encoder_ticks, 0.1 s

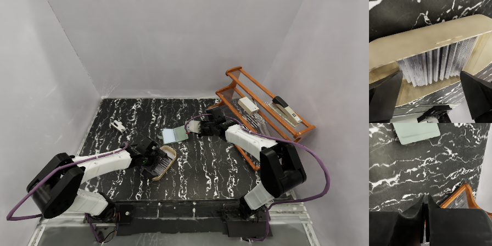R joints 23 92 61 -17 -13 -70, 389 -133 123, 51 46 -73, 82 -1 57, 0. L joints -38 84 39 -23 0 -92, 216 93 35, 31 -22 -93, 76 -53 38, 92. Camera -110 -20 812, 62 -2 -79, -1 -100 1
2313,3094,2736,1857,1904,1254,0,1618,3004,2488,1789,2043,1001,92

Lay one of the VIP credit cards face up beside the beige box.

2313,3094,2736,1857,1904,1254,0,1625,3002,2524,1757,2047,1008,92
